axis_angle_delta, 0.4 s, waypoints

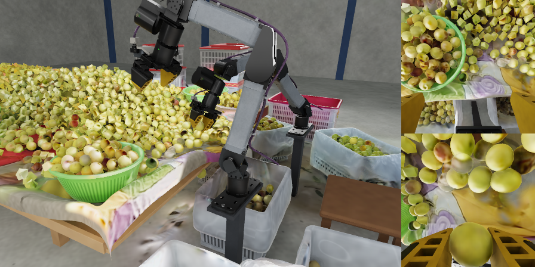R 266 153 473, 22 41 -89, -44 -77 -46, 33. L 271 396 670, 47 0 -88, 0 -100 0, 93. Camera -302 1019 823, 51 -79 -34, -84 -54 0

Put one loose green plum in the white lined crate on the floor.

right position: 2.2 -12.1 5.6; rotation: -0.23 0.15 -0.96 9.6; gripper: 3.0
left position: 0.0 0.0 0.0
